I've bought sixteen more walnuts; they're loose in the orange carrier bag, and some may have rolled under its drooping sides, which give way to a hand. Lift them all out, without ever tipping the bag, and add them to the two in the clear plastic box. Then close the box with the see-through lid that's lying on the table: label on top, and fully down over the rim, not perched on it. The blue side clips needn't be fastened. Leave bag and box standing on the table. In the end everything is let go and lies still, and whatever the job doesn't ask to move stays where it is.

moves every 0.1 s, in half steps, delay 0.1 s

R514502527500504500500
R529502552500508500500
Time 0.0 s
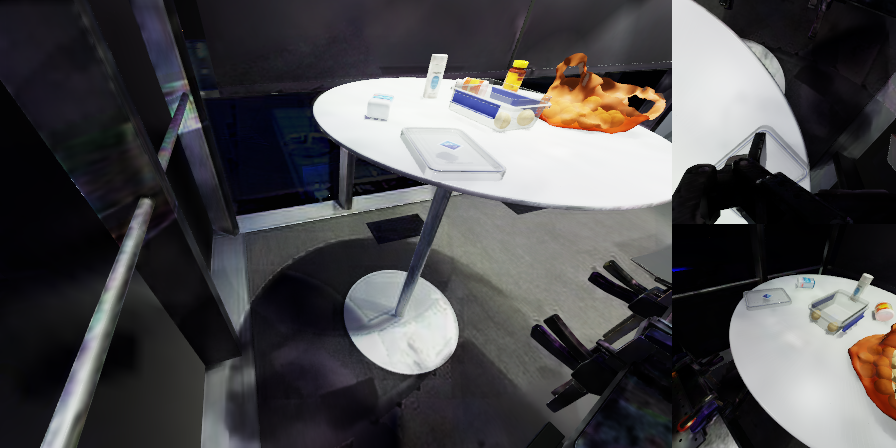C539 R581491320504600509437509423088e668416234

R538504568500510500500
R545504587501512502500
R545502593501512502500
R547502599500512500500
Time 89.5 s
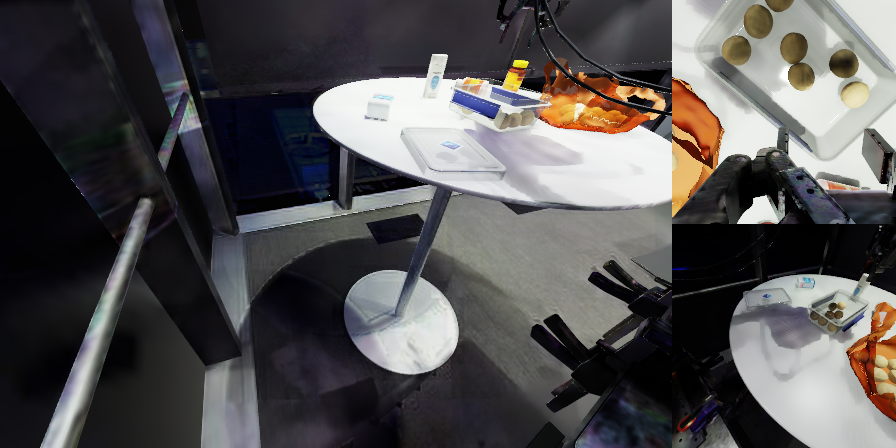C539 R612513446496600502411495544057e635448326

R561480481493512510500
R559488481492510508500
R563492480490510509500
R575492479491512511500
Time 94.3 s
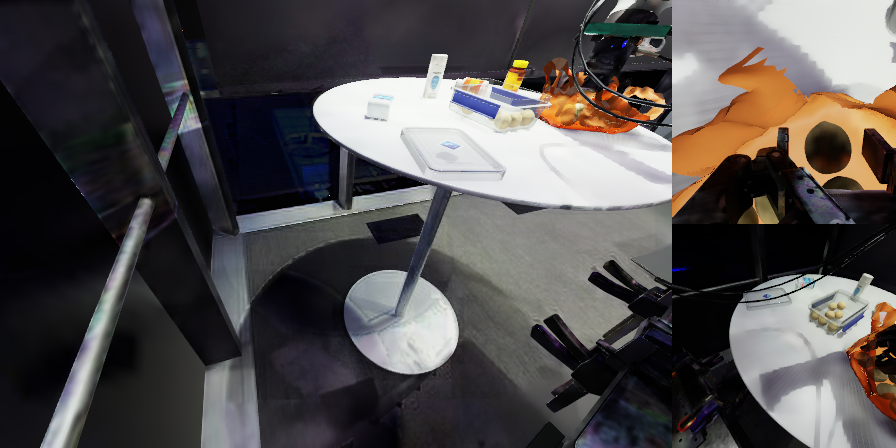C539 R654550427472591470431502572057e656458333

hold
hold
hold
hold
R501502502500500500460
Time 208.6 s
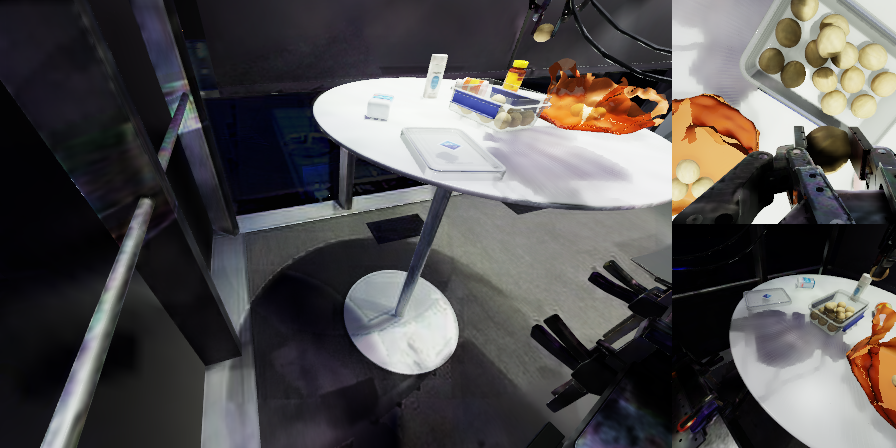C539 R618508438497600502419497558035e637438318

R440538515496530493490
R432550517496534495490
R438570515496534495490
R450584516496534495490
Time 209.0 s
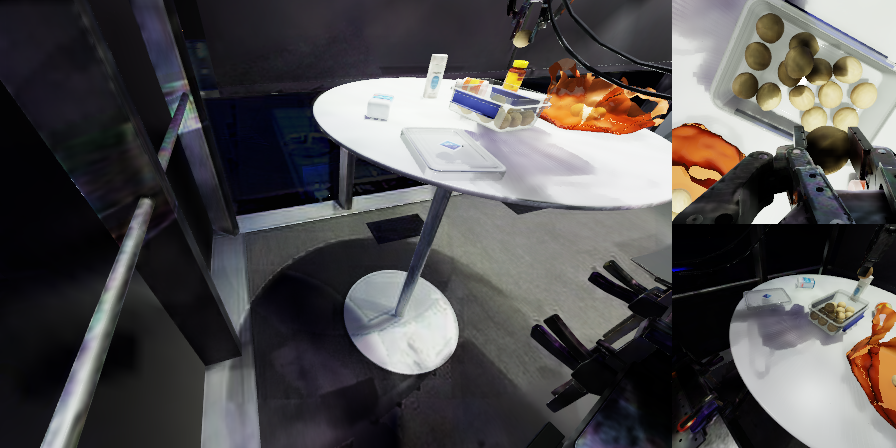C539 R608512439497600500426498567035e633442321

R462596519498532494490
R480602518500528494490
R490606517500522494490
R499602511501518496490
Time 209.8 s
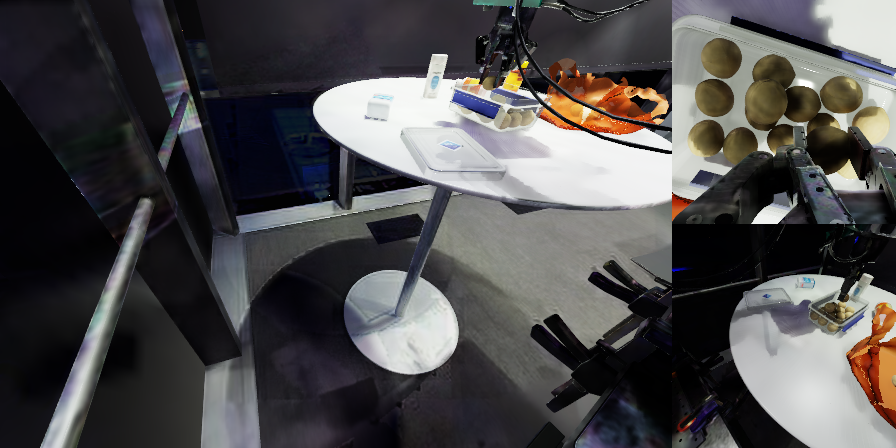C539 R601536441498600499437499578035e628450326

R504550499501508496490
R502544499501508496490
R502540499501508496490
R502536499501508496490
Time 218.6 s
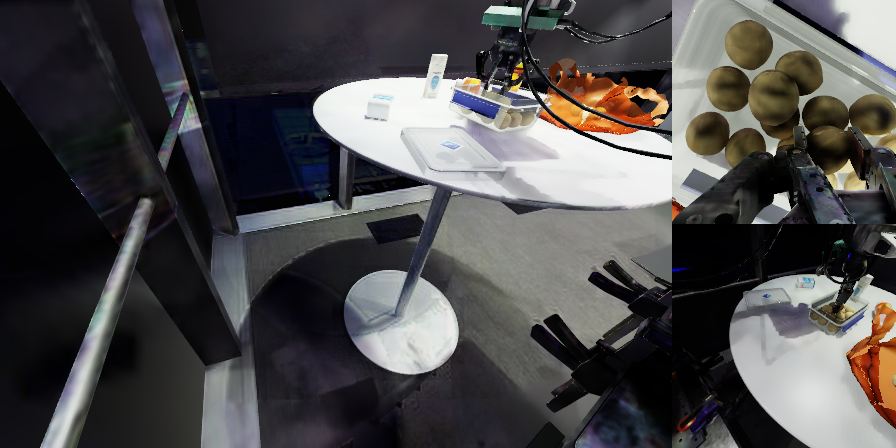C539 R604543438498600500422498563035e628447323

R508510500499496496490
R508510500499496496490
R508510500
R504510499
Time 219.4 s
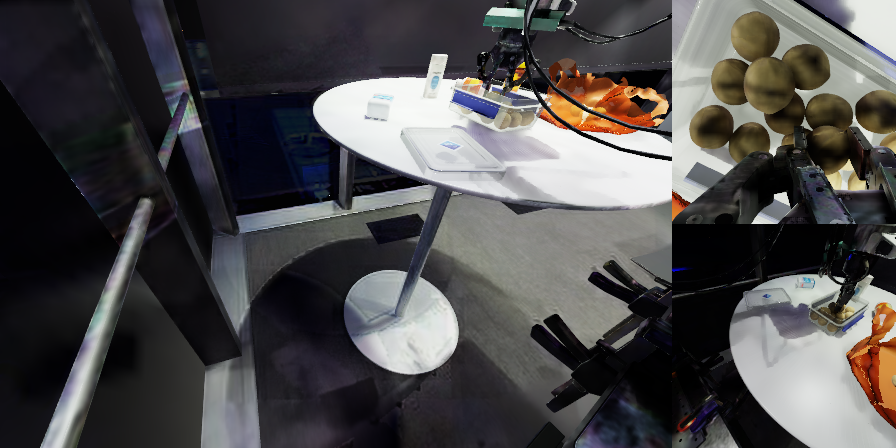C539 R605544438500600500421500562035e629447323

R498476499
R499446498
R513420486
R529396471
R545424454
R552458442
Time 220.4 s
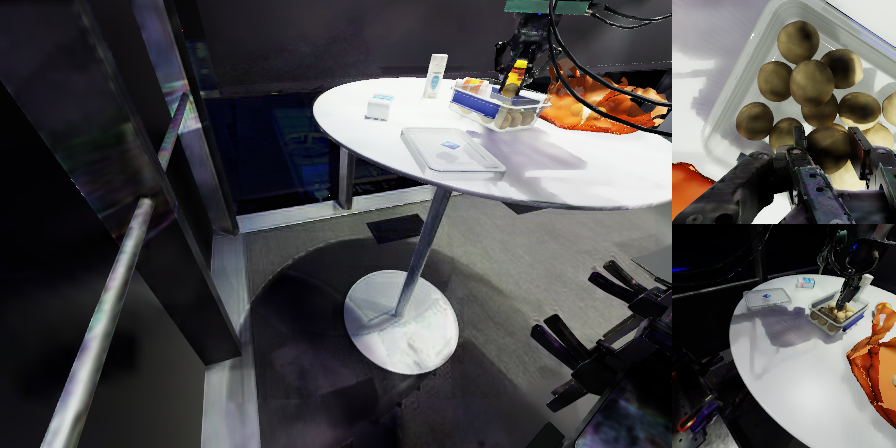C539 R611538432499600499421500561035e632439319

R511510487
R506502492
R505498495
R501496498
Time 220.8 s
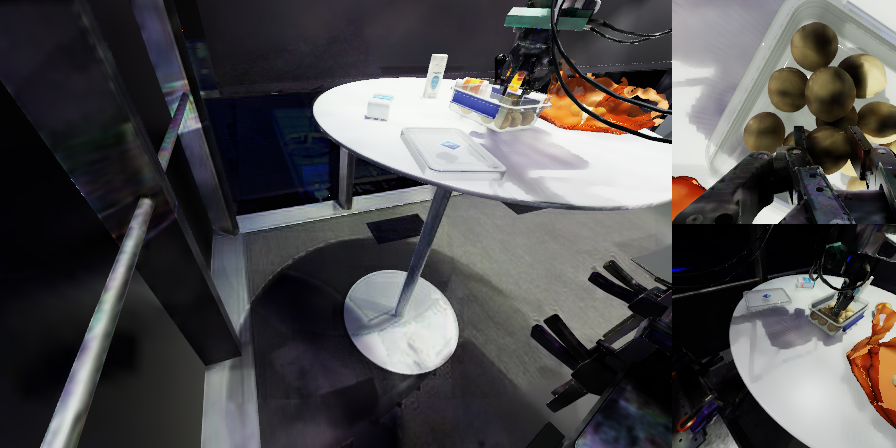C539 R613543430500600498421501561035e632439318

R502498499
R501502498
hold
hold
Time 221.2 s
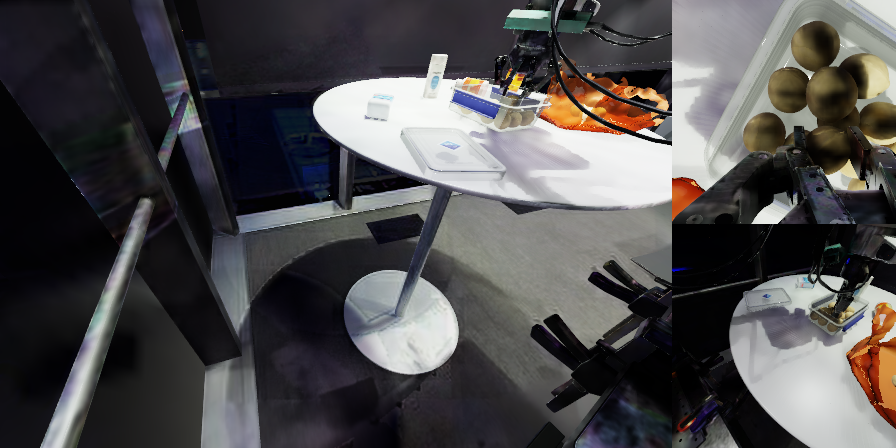C539 R613544430500600499421501561035e632439318

R501502496
R501502496
R501502496
R501502496
R501502496
R501502496
R501502496
R501502496502502499522
R501502496502502499522
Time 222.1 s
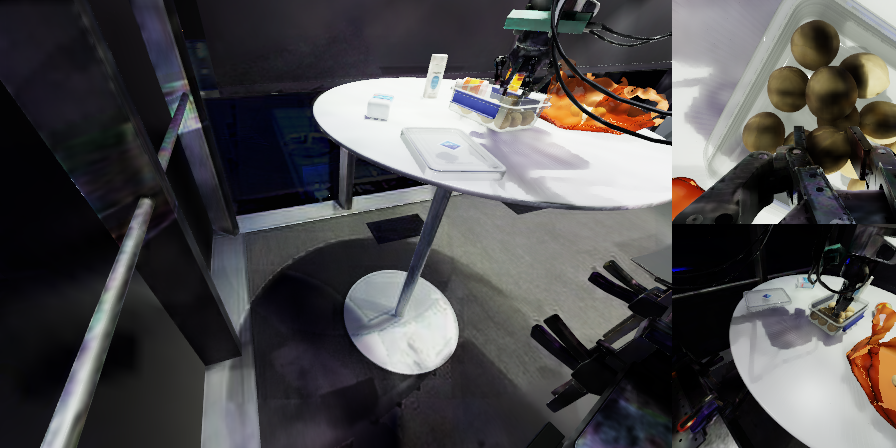C539 R613544430500600499421500561035e632439318

R501502496502502499522
R499498498502502499515
R501490502502502499506
R501486504
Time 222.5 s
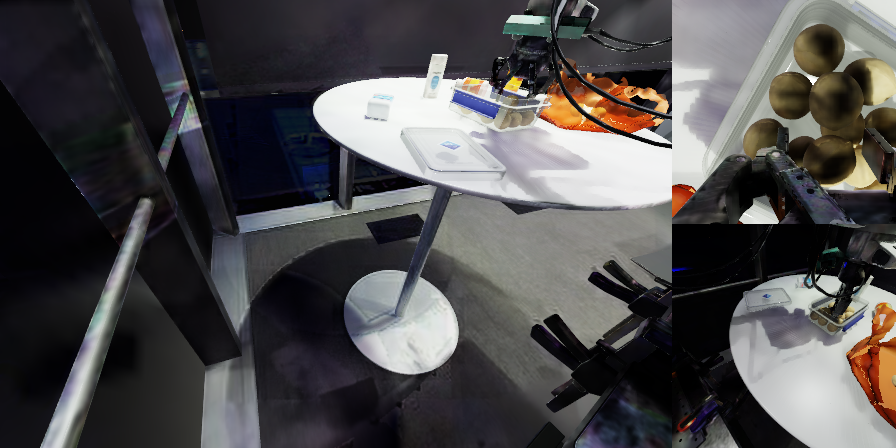C539 R612546429500600499421501561057e632439318

R503486503
R502486501
R500488500
R498492499
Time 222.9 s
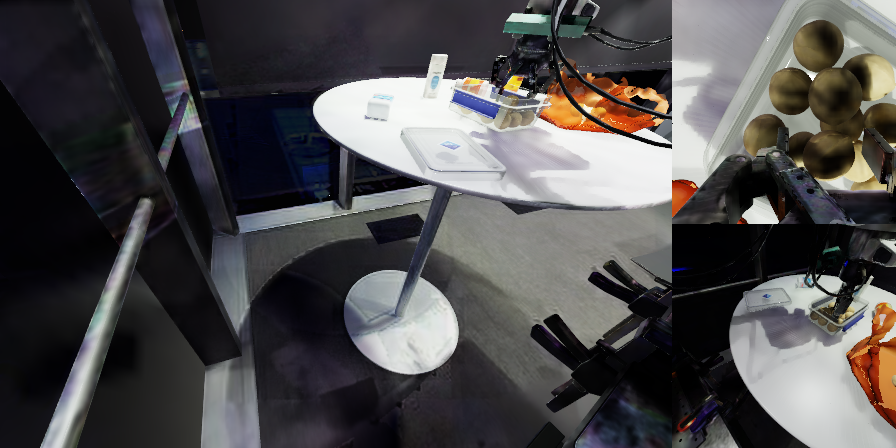C539 R613545430501600500421500561057e632439318

R497496497
R499500496
R499462496
R499422496
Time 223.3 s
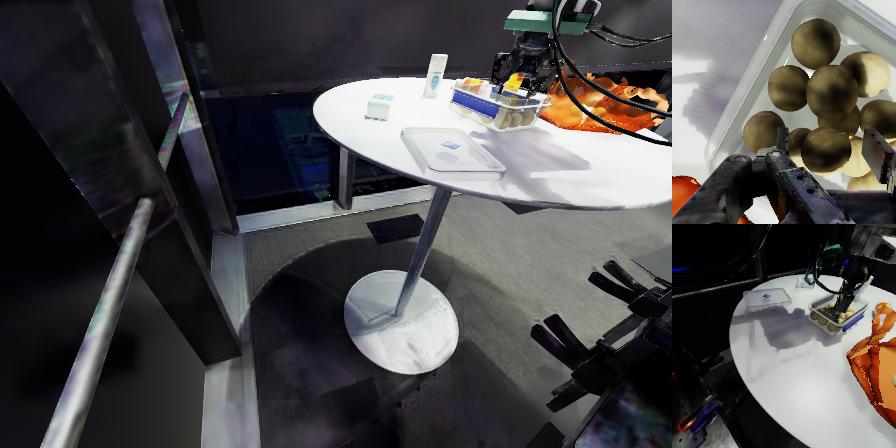C539 R613544430501600501421500561057e632438317

R501380496
R503352497
R525348499
R547356503
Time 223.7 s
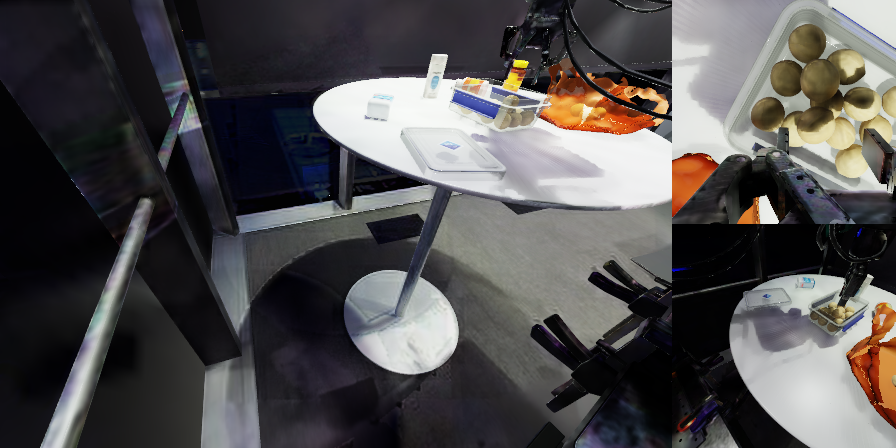C539 R613528430499600501421499562057e633435314

R573396508
R591434514
R600462517497494497500
R605484518497494497500
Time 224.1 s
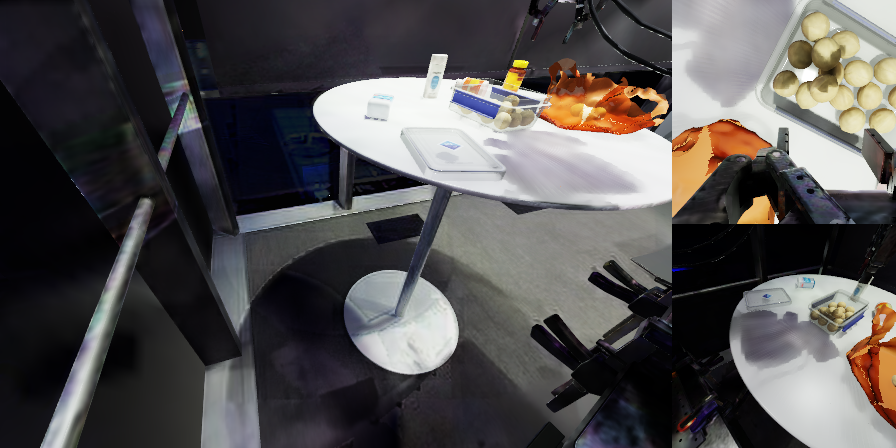C539 R621510430499600501423498564057e637431311

R605494518497492497500
R603500519497492497500
R573502515498492499500
R573504517498492499500
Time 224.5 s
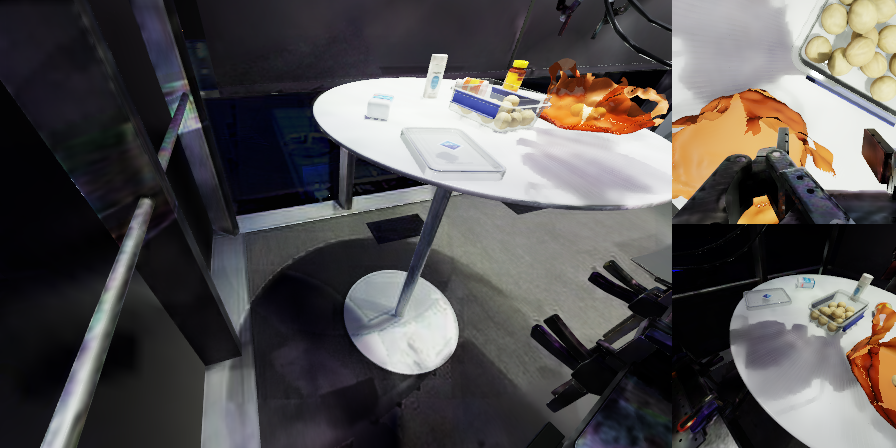C539 R636508432499600501423499564057e641431312

R576504520498494499500
R589506523498494499500
R572506521498494499500
R575514523498494499500
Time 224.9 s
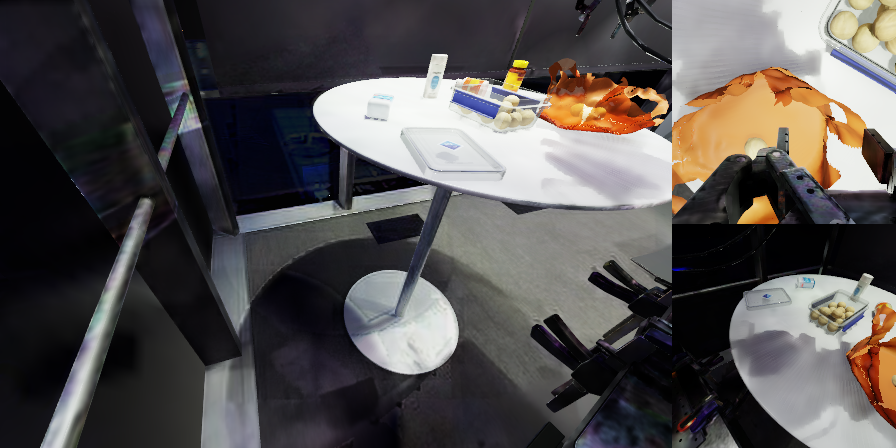C539 R647508433500600501423499563057e644431313

R577518524498492499500
R588522525498492501500
R569520524498494501500
R567534525498494501500
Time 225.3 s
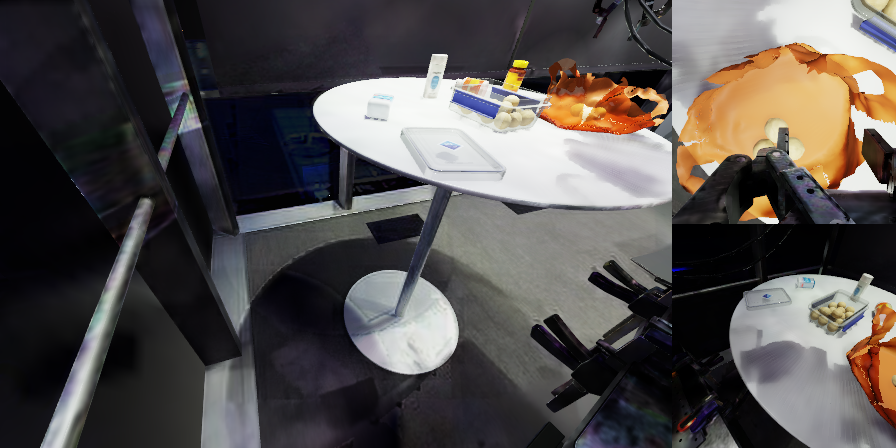C539 R659509434500600501422500563057e647432315

R565550523498494501500
R570562526498494501500
R562582528501494502500
R552594529502494501500
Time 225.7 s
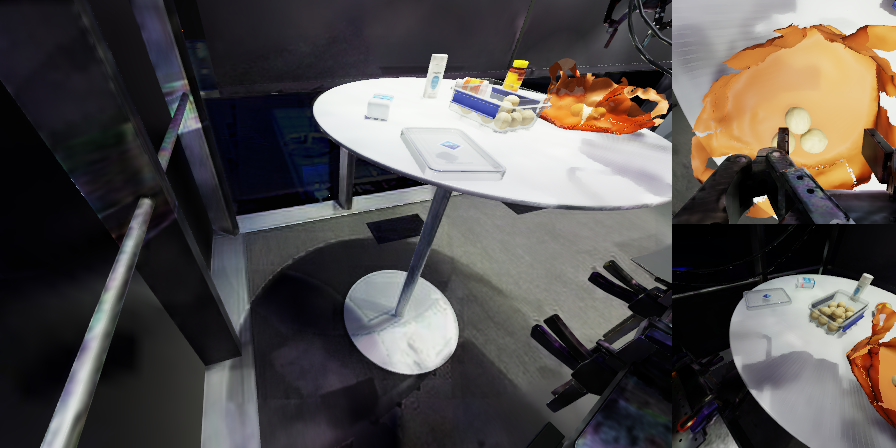C539 R668514435500600499422501563057e650435317

R541604528502494501500
R525580522502494499500
R513582517502494501500
R506586515502494501500
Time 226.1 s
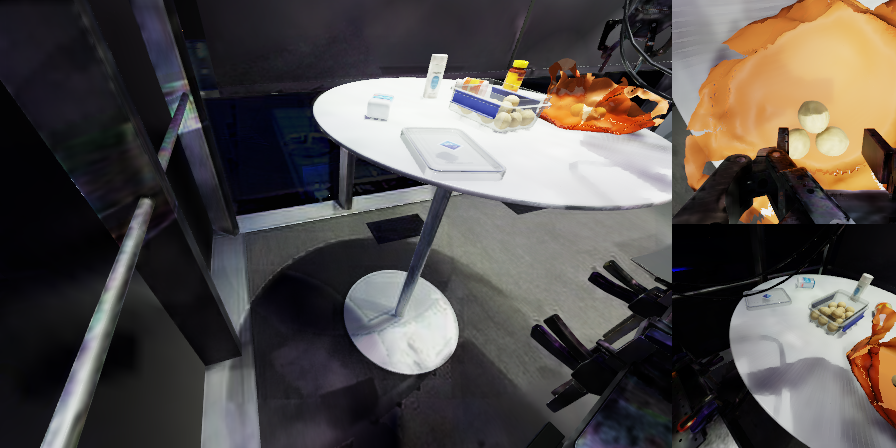C539 R674527436501600498422501563057e651439321

R506592513502494501500
R503580512502494501500
R501574510502492501500
R499564511503492503500
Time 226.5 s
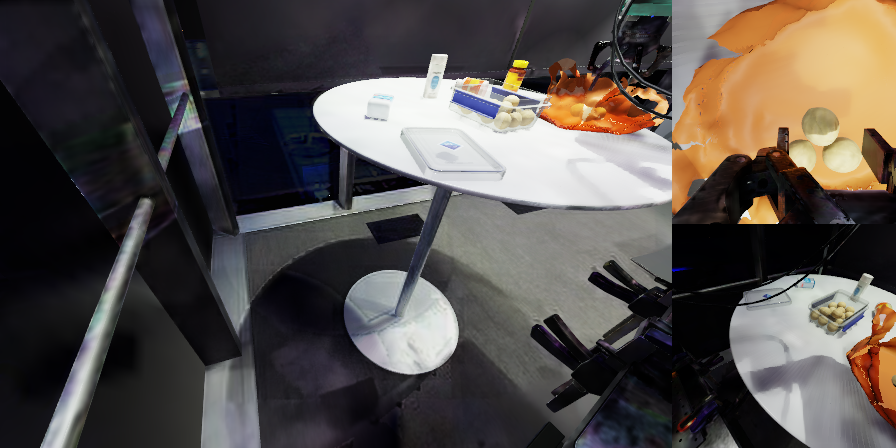C539 R675537437501600498422502563057e651442324

R499558511503494503500
R499552511503494503500
R499548511503494503500
R499542511503494503500
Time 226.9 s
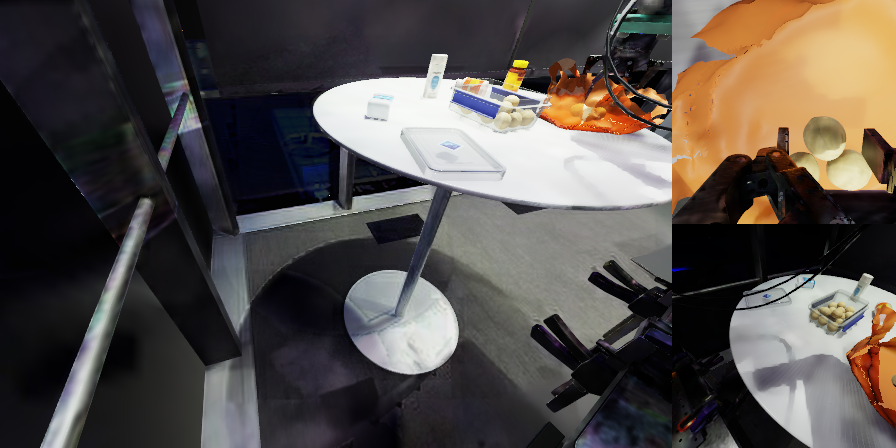C539 R675544437501600498422502563057e651444325

R499538511503494503500
R498536509503494503500
R498536509503494503500
R498536509503494503500
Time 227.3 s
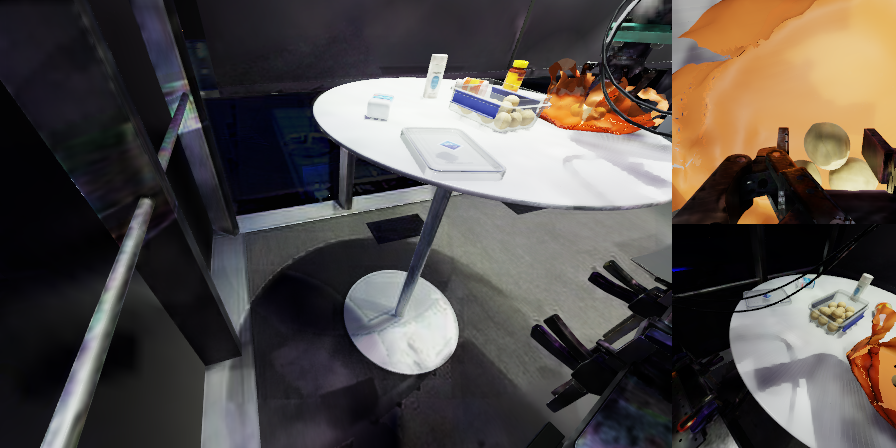C539 R674547437501600498422502563057e651445326

R499530511503494503500
R499524511503494503500
R499520511503494503500
R499516511503494503500
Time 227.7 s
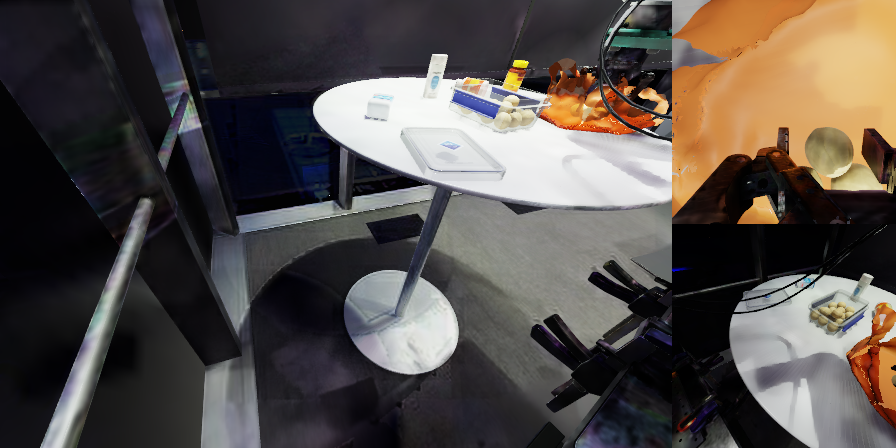C539 R674549437501600498422502563057e651445326

R499516511503494503500
R500514508503494503500
R502512506
R503506503
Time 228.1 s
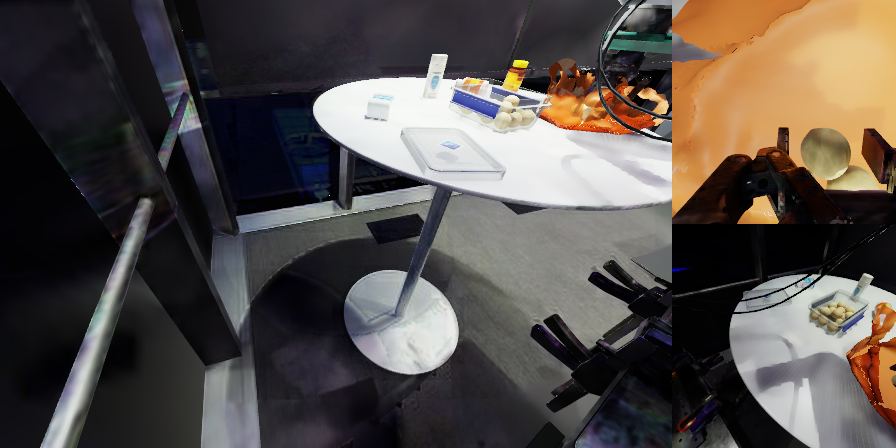C539 R674551438500600499421501561057e651446327

hold
hold
R496496501
R496496501
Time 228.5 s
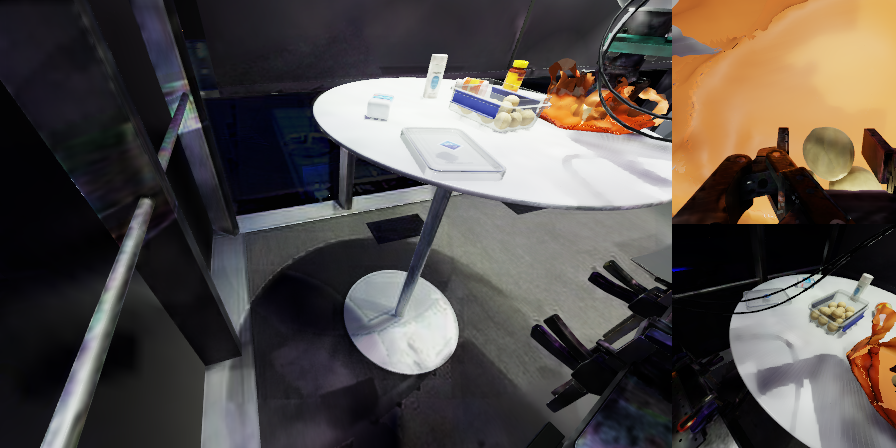C539 R675552438499600500420500560057e652446327

R498496501
R500496500
R500496500
R500496500
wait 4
R501498498499502498460
R501498498499502498460
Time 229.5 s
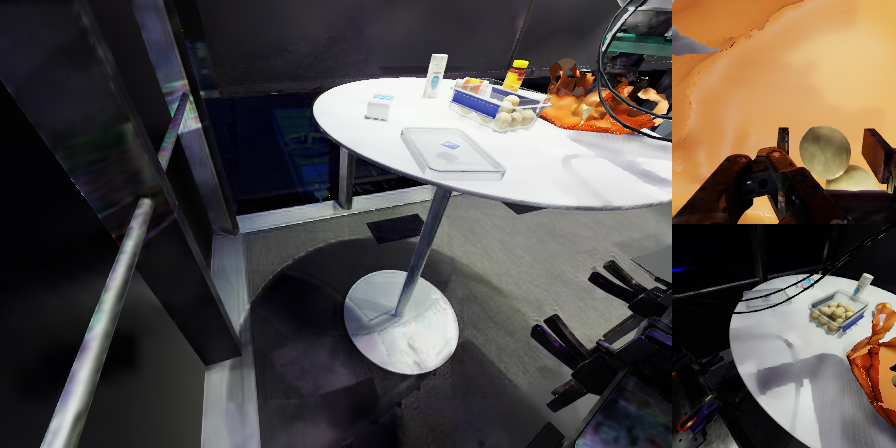C539 R674552438499600500420499560055e652446327

R501498498499502498460
R499498498499502498460
R501498498499502498464
R501500498499502498464
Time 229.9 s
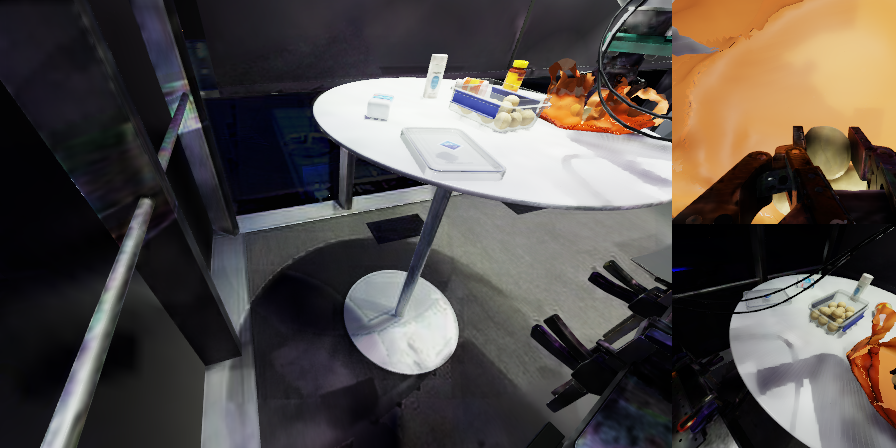C539 R674552438499600500420499560036e652446327

R501500498499502498464
hold
hold
hold
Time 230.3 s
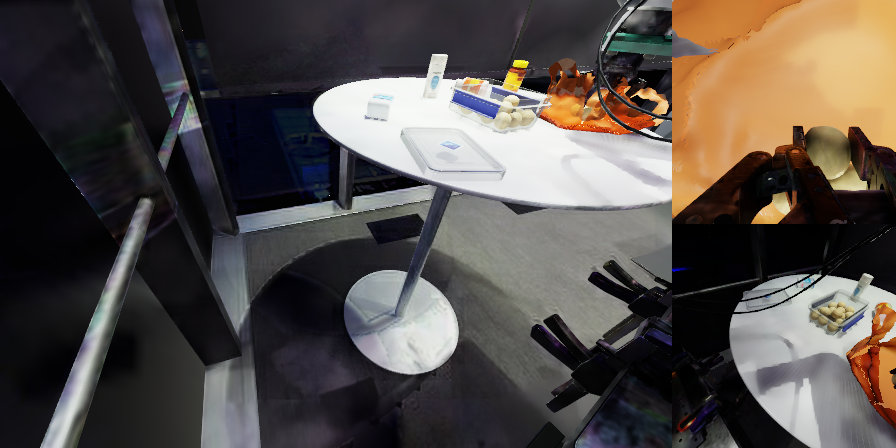C539 R674551439500600500421500561036e652446327

hold
R501458498
R501418498
R501374496
R498344494
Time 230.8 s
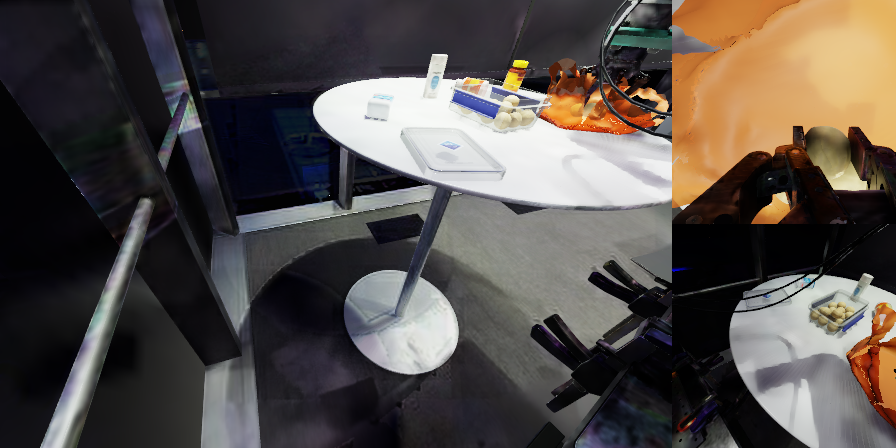C539 R674547439500600501421499561036e652445326

R486336496
R474340497
R442364502
R415388507499500498490
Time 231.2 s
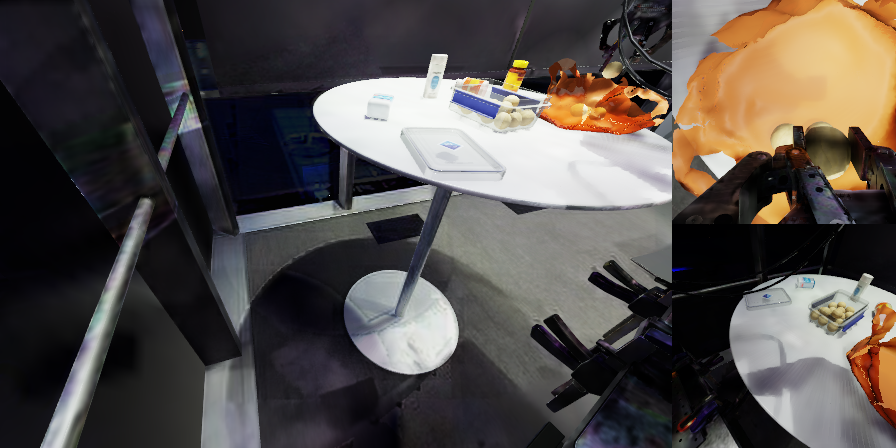C539 R671522438498600501421498561036e651438321

R403428511
R402460513
R408482511
R438494509
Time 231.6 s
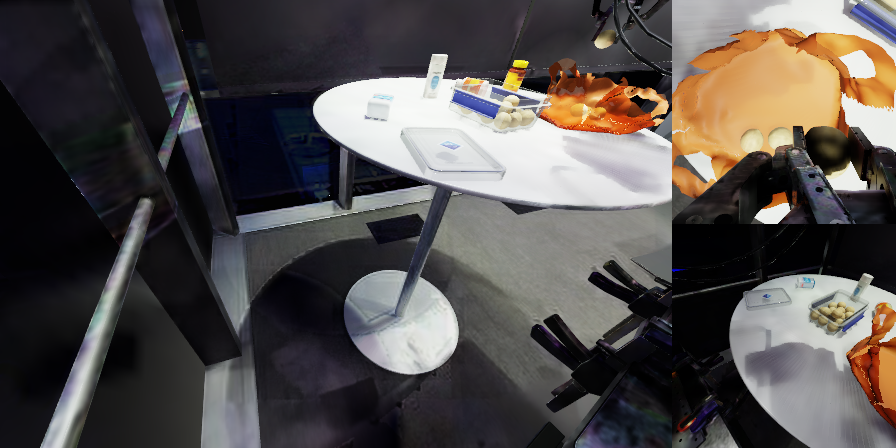C539 R656509439498600502421497561036e647436318

R439500511
R435502514
R422504518
R436506518
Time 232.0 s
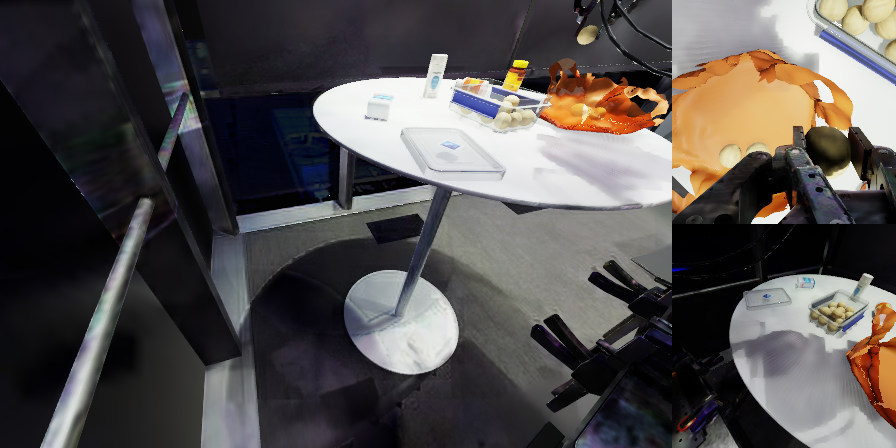C539 R645508440498600502421497562036e644436318

R431508520
R429508520
R419508521
R435506520
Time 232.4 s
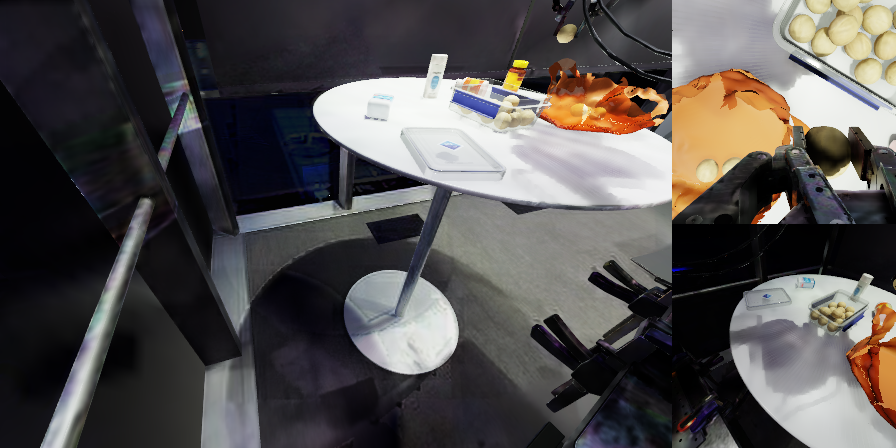C539 R633508440498600502421497562036e640438319

R433512521
R429516522501500496490
R420520525
R438518522
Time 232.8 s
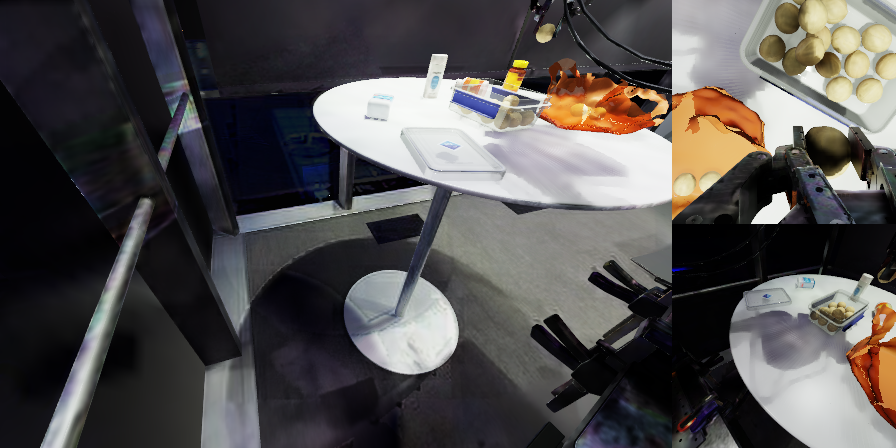C539 R621509442498600502421497562036e636441321

R442536523
R446552522
R444568522
R457556523
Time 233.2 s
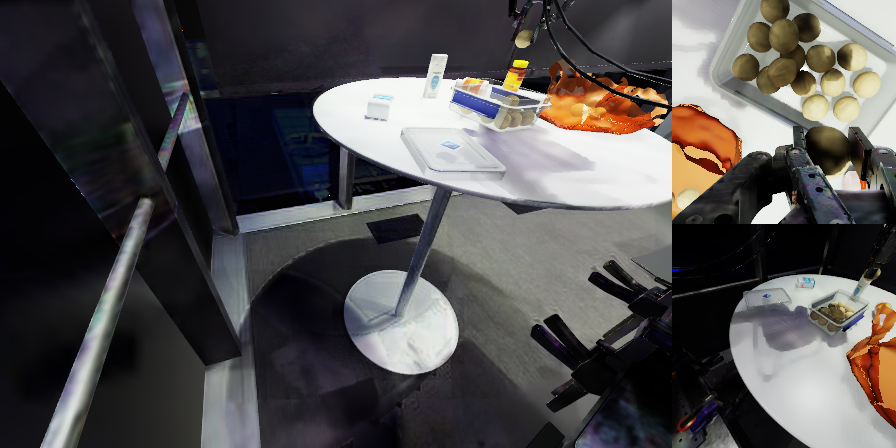C539 R611513442499600502421498562036e633444323

R468568526
R481578528
R487588527
R491578521
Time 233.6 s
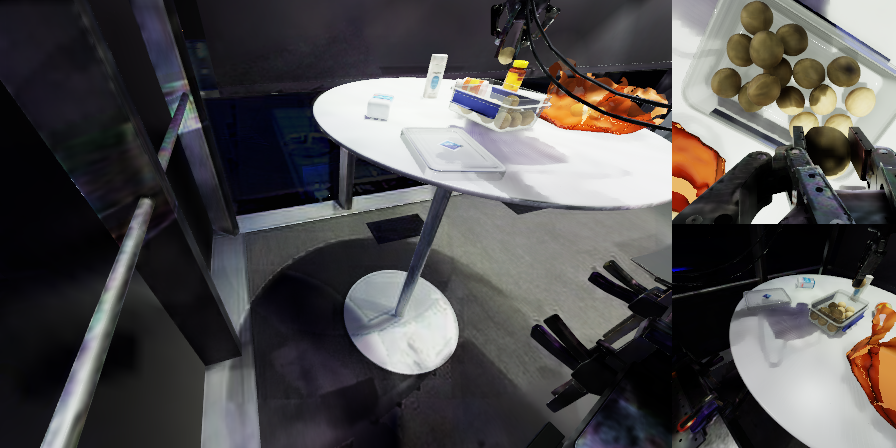C539 R606522443500600501421499562036e630448325

R494574516
R496564514
R495556512
R496550509
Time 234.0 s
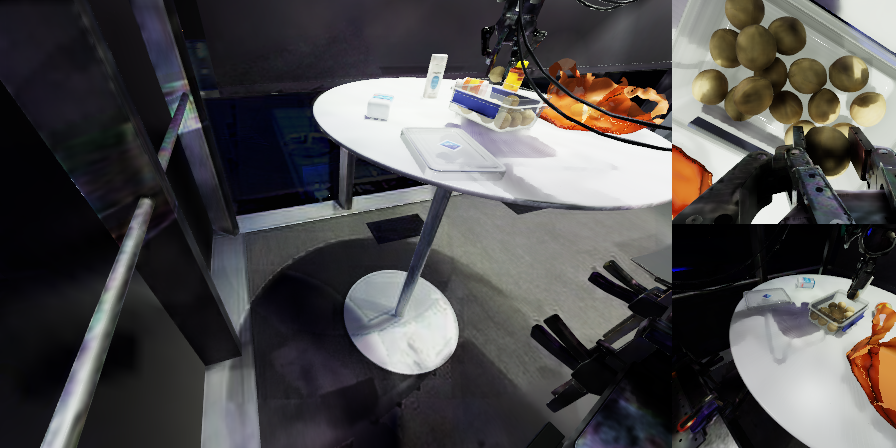C539 R606532445500600501421500562036e629452327

R496546509
R496540507
R496536507
R494532508
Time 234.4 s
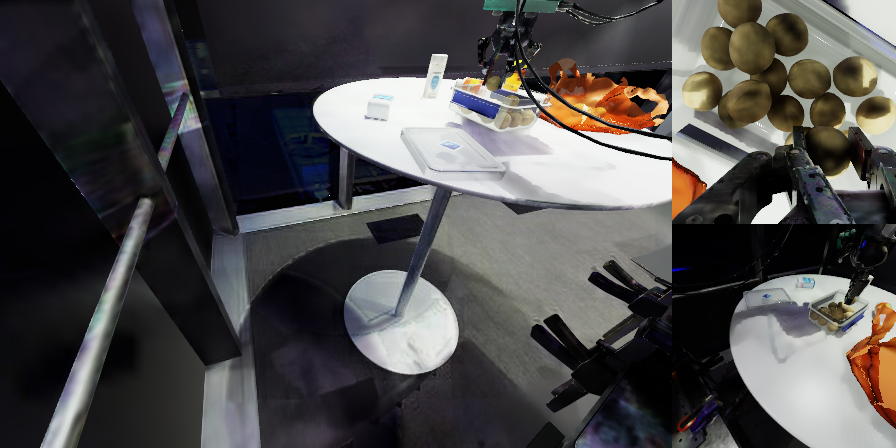C539 R606537445501600501421500562036e629453327

R494532510
R494532510
R496528509
R496522507
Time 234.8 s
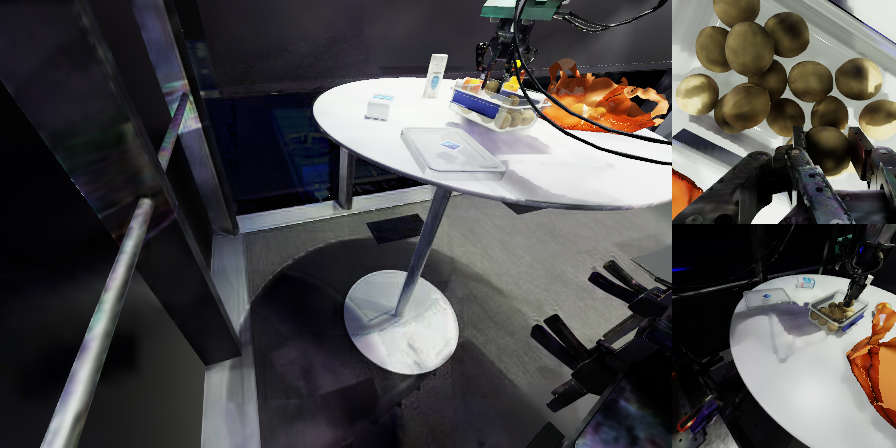C539 R606540445501600501421500562036e629453327

R496518507
R494514508
R494512508
R494512508
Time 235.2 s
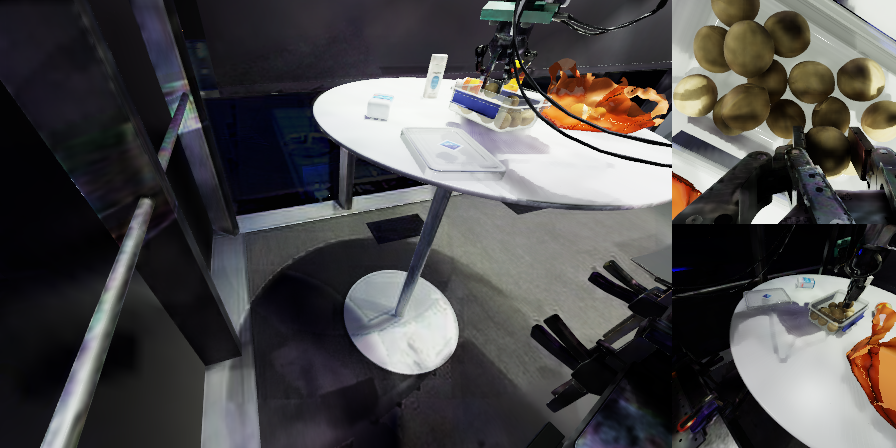C539 R606541445501600501421500562036e629454328

R496512507
R500510506
R504506505
R505500505
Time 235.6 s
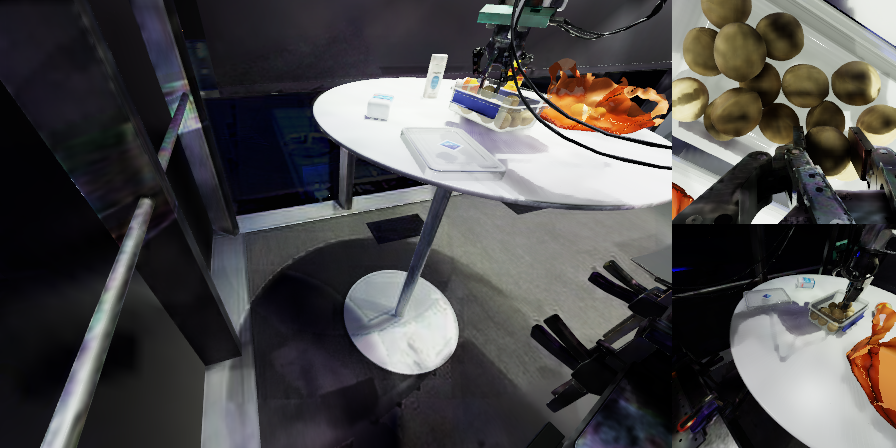C539 R604542445500600502421499562036e629454328

R505498503
R501496502
R498496501
R498496501
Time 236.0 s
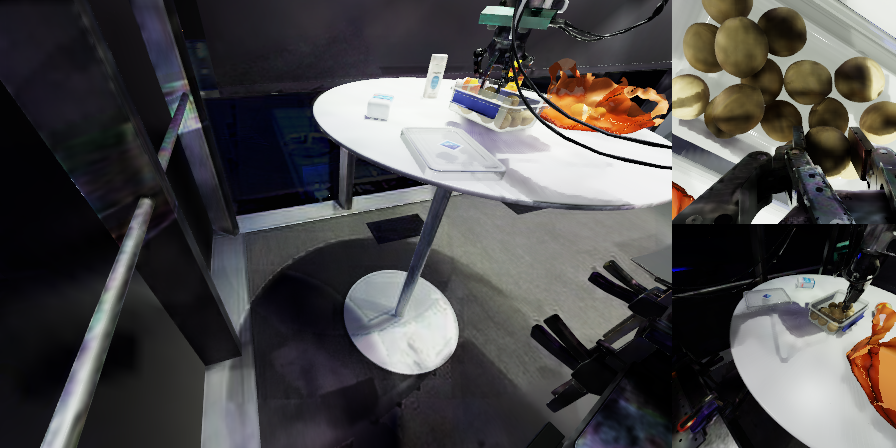C539 R605543446500600502421499562036e629455328

R498496501
hold
hold
hold
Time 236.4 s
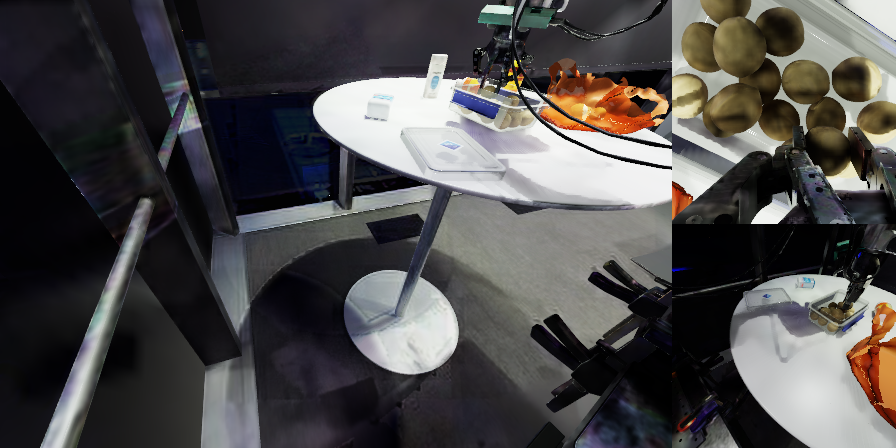C539 R605542446500600502421498562036e629455328

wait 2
R501500498500500500514
R501500498500500500514
R501500498500500500514
R501500498500500500507
